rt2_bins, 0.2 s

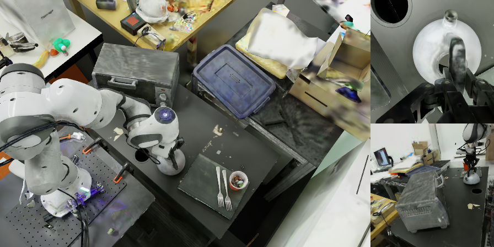R 357 -244 134, -1 0 -100, 90 -43 -1, 21. Camera 58 -586 1299, 35 29 -89, 64 -77 0

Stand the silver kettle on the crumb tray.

0 128 128 151 128 128 128 254
